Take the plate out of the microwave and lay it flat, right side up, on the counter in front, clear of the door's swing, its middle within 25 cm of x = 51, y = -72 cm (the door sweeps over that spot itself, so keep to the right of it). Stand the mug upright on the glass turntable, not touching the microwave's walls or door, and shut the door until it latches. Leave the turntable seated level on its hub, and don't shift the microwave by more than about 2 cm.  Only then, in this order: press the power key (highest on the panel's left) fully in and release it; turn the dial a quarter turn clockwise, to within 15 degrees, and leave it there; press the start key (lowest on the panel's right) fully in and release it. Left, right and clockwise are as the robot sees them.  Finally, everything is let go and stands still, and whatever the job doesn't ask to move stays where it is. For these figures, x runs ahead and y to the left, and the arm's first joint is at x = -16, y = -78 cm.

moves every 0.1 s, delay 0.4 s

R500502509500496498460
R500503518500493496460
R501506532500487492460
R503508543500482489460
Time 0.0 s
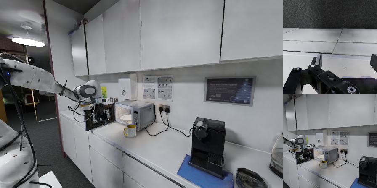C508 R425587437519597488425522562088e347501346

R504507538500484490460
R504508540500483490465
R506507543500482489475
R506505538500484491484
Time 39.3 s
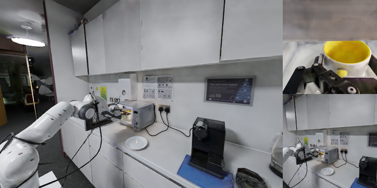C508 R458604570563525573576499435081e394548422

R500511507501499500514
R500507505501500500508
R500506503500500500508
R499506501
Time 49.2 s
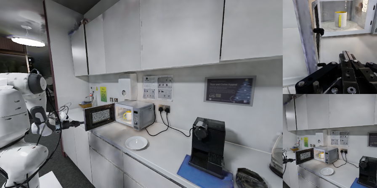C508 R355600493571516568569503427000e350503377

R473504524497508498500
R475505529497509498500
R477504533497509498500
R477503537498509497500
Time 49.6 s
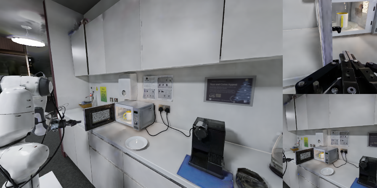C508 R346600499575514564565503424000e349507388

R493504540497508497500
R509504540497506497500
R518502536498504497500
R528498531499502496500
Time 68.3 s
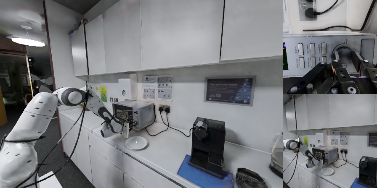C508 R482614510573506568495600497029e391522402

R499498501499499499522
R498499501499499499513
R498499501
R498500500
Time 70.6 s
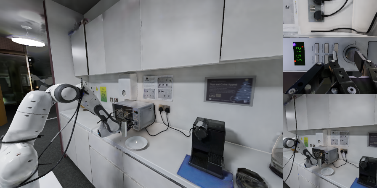C508 R479606504574502567499600497032e387516397

R513505500502506502500
R510506499502506503500
R510505498502506503500
R510504497503506503500
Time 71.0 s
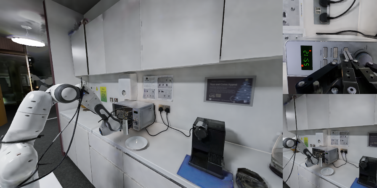C508 R482602506575500566502600498000e387517397

R509504497502506503500
R507503499502504502500
R506502501501503501500
R505501502
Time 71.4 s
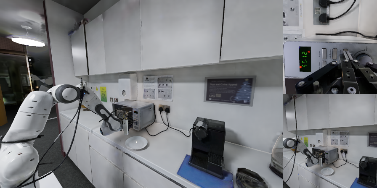C508 R484603506576500565501600498000e387518399

R504500502
R504500503
R504500503
R504499503
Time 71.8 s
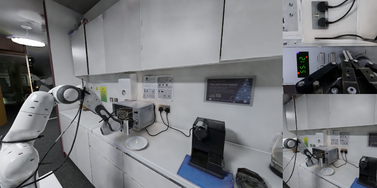C508 R485604506578500562500600500000e387519400

R504500503
R505500503
R505500503
R506500504e497504507
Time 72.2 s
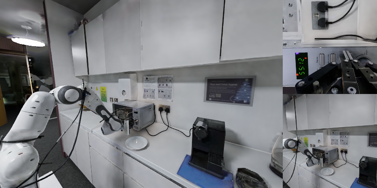C508 R486604508578500562499600501000e388519401

R508500507e498506509
R509499509
R509499509
R509499509
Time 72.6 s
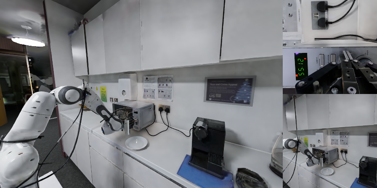C508 R487604508578500562499600500000e388520401

R509499509
R509499509
R509499509
R509499509
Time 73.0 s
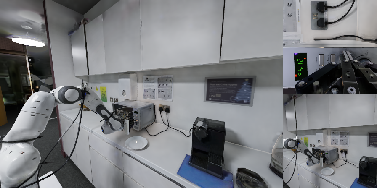C508 R487604508579501562499600499000e386520402

R509499509
R509499509
R501499500
R493498491
R483491481501500500540
R474485471501500500540
R468477464501500499540
R465458461502500499540
R464443461502500499540
R468444465502501498540
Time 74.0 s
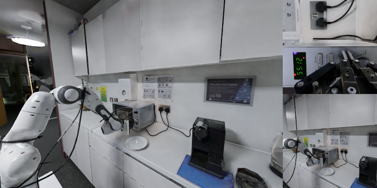C508 R486605507578502562499600498008e386519401

R472452468500501499540
R479470474499501499540
R486485480499501499531
R490494484499501499522
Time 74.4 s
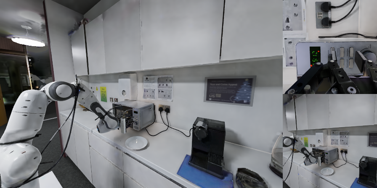C508 R478594501578501562499600500048e380512393

R493498487499500500513
R494497489
R494496490
R494495491
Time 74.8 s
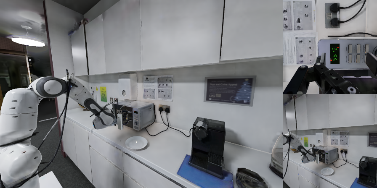C508 R475587498578501562499600500080e376507386

R495495493
R497496495
R499498498
hold
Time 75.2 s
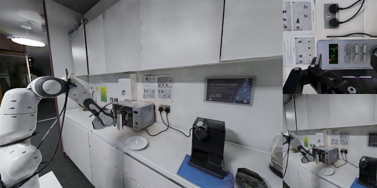C508 R474587496578501562499600500088e376507385

R501501502
R502501502
R502501502
R502501502
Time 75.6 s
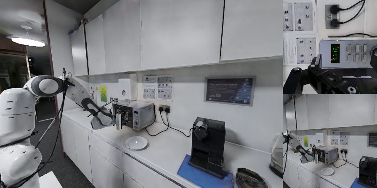C508 R473586494578501562499600500088e375506382

R502501502
R502501502
R502501502
R502501502
R502501502
R502501502
R502501502
R502501502
R501501502
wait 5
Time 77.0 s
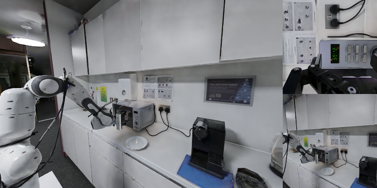C508 R473586494578501562499600499088e375506383

hold
hold
hold
hold
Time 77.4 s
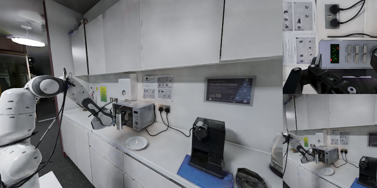C508 R473586495578501562499600499088e375506383

hold
hold
hold
hold
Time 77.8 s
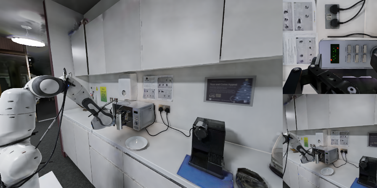C508 R473586495578501562499600499088e375506383

hold
hold
hold
hold
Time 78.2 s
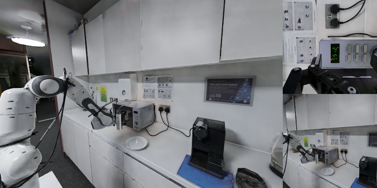C508 R473586495578501562499600499088e375506383

done
